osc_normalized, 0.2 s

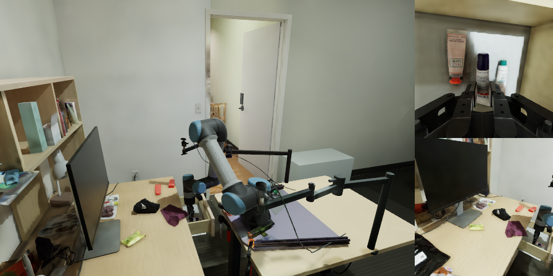R 286 -360 -167, 0 20 -98, -3 98 20, 18. Camera 556 931 813, -27 -91 -30, -96 29 0

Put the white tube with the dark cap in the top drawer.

[-0.005, 0.002, -0.037, -0.002, 0.003, -0.023, 1.00]
